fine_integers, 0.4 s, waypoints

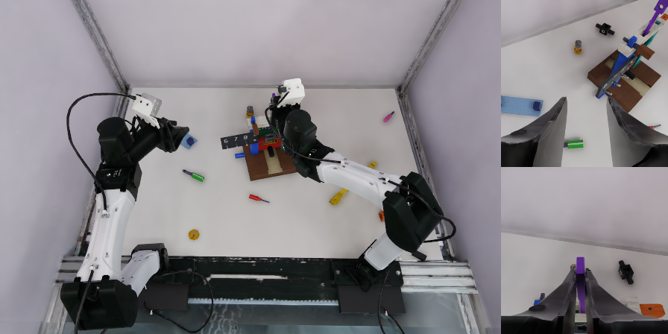R 419 -29 310, 97 22 4, 22 -98 -1, 8. L 319 232 319, 82 -55 -15, -54 -84 11, 36. Camera -185 27 990, 49 1 -87, 1 -100 -1
41915,-2899,31049,-20518,-2181,-21394,789,31866,23154,31896,20309,-4904,16962,3552

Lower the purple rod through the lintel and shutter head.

42228,-2607,28950,-20666,-2256,-21310,0,31887,23152,31869,20316,-4902,16951,3524
